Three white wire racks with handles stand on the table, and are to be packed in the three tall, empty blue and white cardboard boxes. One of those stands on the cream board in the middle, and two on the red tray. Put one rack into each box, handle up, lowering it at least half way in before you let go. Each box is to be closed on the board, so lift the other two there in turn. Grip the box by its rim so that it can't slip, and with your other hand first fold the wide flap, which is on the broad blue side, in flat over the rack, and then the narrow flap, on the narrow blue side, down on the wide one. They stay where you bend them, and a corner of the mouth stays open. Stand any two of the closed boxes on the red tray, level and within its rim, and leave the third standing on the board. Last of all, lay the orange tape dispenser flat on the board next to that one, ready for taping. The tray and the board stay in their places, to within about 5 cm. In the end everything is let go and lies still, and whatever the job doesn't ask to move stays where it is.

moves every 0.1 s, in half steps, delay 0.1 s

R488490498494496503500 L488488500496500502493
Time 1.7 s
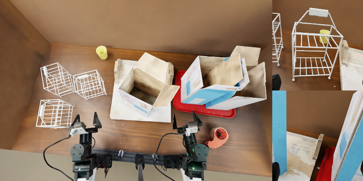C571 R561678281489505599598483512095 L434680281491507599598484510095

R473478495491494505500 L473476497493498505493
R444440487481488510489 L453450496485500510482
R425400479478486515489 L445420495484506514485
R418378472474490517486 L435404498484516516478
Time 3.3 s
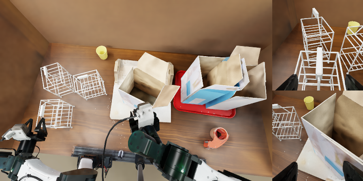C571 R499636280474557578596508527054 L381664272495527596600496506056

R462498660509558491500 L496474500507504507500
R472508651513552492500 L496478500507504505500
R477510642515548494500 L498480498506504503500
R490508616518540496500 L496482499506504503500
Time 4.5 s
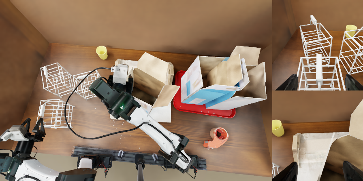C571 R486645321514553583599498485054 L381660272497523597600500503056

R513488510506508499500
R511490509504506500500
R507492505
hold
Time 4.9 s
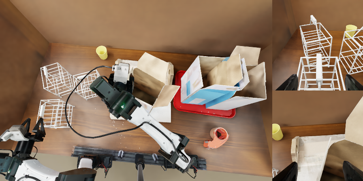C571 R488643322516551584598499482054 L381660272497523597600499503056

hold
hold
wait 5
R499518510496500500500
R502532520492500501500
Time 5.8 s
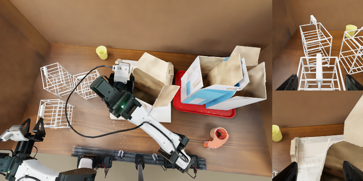C571 R488644322517551584598499481054 L381660272497523597600499503056

R504554532484500502500
R501572538478498505500
R494564531481496506500
R492546519485494508500
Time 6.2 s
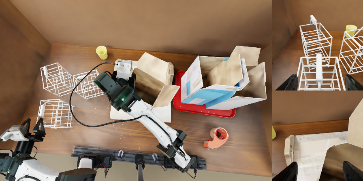C571 R490653329520557580598496479054 L381660272497523597600499503056

R489518505491494507500
R488508500495494507500
R490504497497494504500
R492504497497496504500
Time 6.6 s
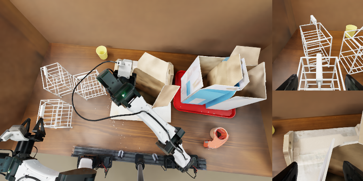C571 R490655330518560578598497480054 L381660272497523597600499503056

R494504497496496502500
R494504497
R494502499
hold
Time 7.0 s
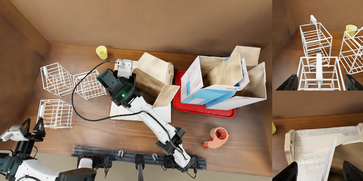C571 R489656330516561578598498481054 L381660272497523597600499503056

hold
hold
hold
hold
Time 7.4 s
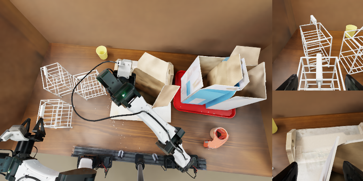C571 R489656330516561578598499481054 L381660272497523597600499503056

hold
R502500500500500500471
R502500500500500500471
R502500500500500500486
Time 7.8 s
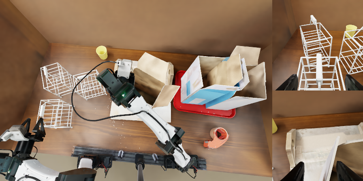C571 R489656330516561578598499481026 L381660272497523597600499503056

hold
hold
hold
R499500494500500500493
R494500487500500500493
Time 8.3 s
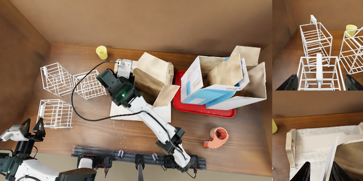C571 R489656330516561578598499481023 L381660272497523597600500503056

R492502481500500500490
R491500475500500500494
R490498471500500500492
R488490467502500500495
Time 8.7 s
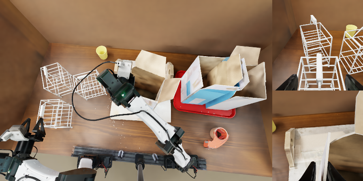C571 R489657329516562577598498480012 L381660272497523597600500503056

R490490469502500500490
R495492476502500500493
R498496482
R502498486
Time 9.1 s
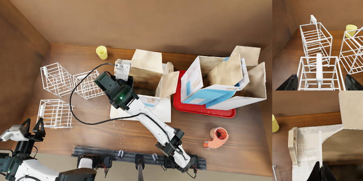C571 R487656327515561578598500481003 L381660272497523597600500503056

R502498486
R504486483501498496499
R506474483503494496499
R505462475503486496499
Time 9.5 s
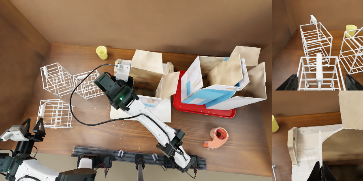C571 R488656326516561578598500480002 L381660272497523597600500503056

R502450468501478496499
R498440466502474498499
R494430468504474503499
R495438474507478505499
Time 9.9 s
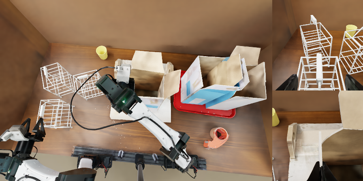C571 R488652322511562578599497489002 L381660272497523597600500503056

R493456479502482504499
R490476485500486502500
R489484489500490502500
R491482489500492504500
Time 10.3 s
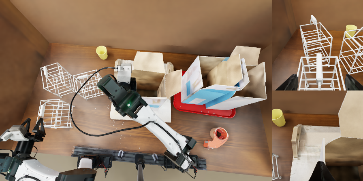C571 R488649321506561579600497494000 L381660272497523597600500503056

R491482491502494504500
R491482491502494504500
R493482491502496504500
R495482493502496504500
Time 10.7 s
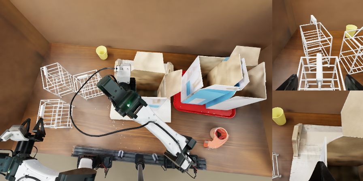C571 R488649320506561579600496496000 L381660272497523597600500503056

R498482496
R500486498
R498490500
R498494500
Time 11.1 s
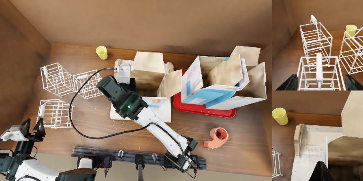C571 R488647320504561579600497497000 L381660272497523597600500503056

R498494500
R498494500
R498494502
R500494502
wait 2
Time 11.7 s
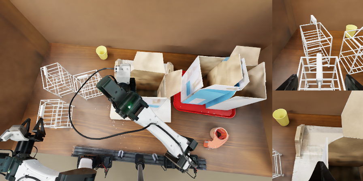C571 R487647320503561579600498497000 L381660272497523597600500503056

hold
R500502500500500500540
R500500500500500500540
R500502500500500500529
R500502500500500500507
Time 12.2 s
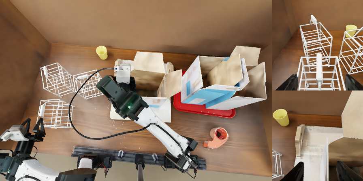C571 R487647320503561579600498497041 L381660272497523597600500503056

hold
hold
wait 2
R507516493490504499500
R514532486480506500500
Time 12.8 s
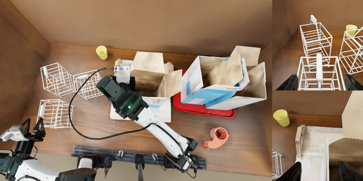C571 R487647319503561579600498497045 L381660272497523597600500503056

R513550490474508503500
R506570499471512508500
R499574506474510505500
R496574515478510503500
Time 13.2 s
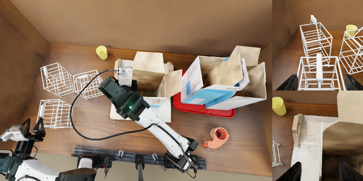C571 R489651315504570571600499496045 L381660272497523597600500503056

R498558514484508500500
R500544512488506500500
R502532514492506499500
R504528514494506499500
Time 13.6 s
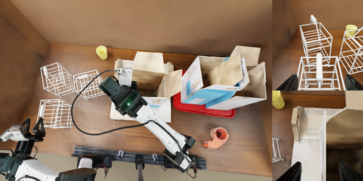C571 R488655315503574568600500495045 L381660272497523597600500503056

R504528514496506497500
R504530514496506497500
R504526514496506497500
R503518508
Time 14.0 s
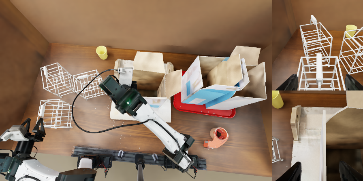C571 R489657316505574567600500494045 L381660272497523597600500503056

R500508504
hold
R500496500
R500496500
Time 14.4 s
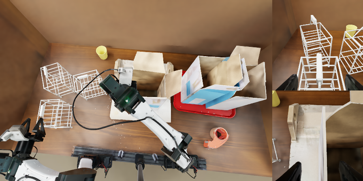C571 R489659317506575566600499492045 L381660272497523597600500503056

hold
hold
hold
R502498500500500500460
R500500500500500500460
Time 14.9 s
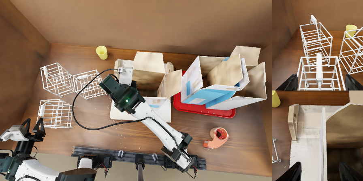C571 R489659317506575566600499492034 L381660272497523597600500503056

R500498500500500500478
hold
hold
hold
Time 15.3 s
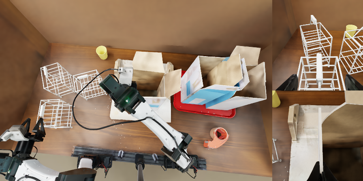C571 R489659317506575566600500492003 L381660272497523597600500503056

R502486498502494498499
R503472494504490498499
R502456484504482498499
R499442474502476498499
R499438472502476500499
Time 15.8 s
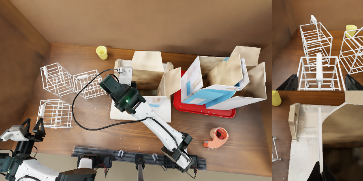C571 R489658316505576564600497497003 L381660272497523597600500503056

R497438476504480503499
R500454482504486503499
R502460486504490503499
R504462487505492505499
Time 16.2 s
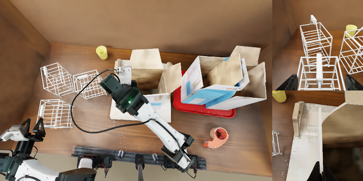C571 R488655315501577564600497502003 L381660272497523597600500503056

R506462487507494505499
R506464487507494505499
R506464487506496503499
R507472489
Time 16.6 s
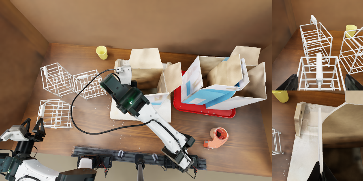C571 R489651314498576565600499504003 L381660272497523597600500503056

R503488496
hold
hold
hold
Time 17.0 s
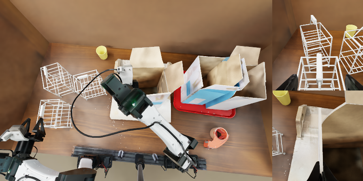C571 R489650314498575566600499505003 L381660272497523597600500503056

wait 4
R498496496500494500499 L499506510
R497494492500488502499 L499514520
R494488481498472502499 L501536538498498496491
R488488469496458500499 L506558552496500486491
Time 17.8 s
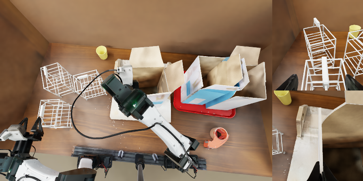C571 R489648313494574567600499510003 L379660274495521598600508503051

R485492460496446499499 L507566554496498480490
R483498458494438499499 L504568550495496478494
R484506454494434497499 L505558538493494479500
R484510450494430497499 L505546528494494481500
